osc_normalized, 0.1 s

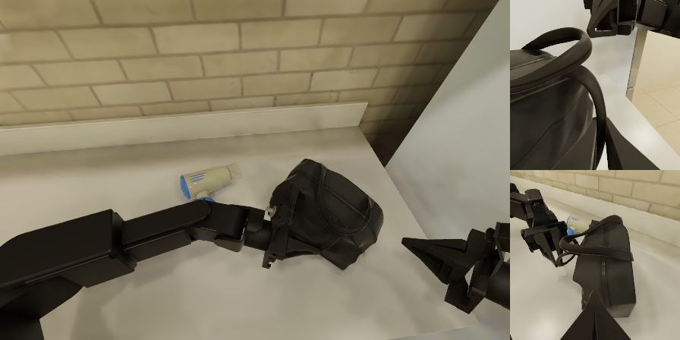R 469 -356 197, 66 69 -31, 72 -69 0, 0. L 493 -215 132, -25 -96 -16, -97 25 1, 8. Base. Camera 340 -91 569, 63 -4 -78, -5 -100 0

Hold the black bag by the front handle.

[0.000, 0.000, 0.000, 0.000, 0.000, 0.000, 1.00, -0.003, -0.008, 0.000, 0.000, 0.000, 0.000, 1.00, 0.000, 0.000, 0.000]
